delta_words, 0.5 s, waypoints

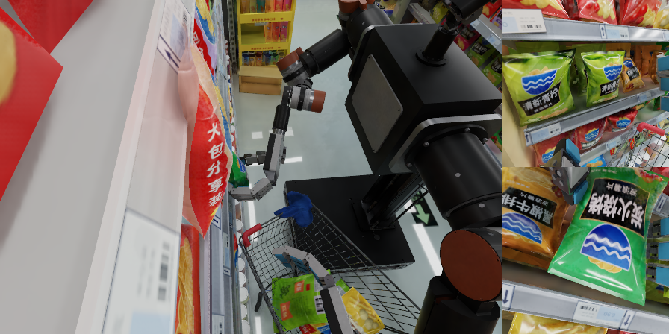R -41 730 486, -97 18 17, 21 24 95, 86, tips -100 -47 146, -131 -157 145, -100 -169 142, -70 -181 139. L 89 720 68, -92 38 -9, -23 -33 92, 144, tips -105 35 147, -157 205 127, -127 222 126, -95 234 127. Camera 583, 0 83 57, 100 0 0

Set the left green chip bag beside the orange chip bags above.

R left 26 up 2 near 10 tipaway 0 close 2t500500500i500500500m500500500 L open 1t500500500m500500500r500500500
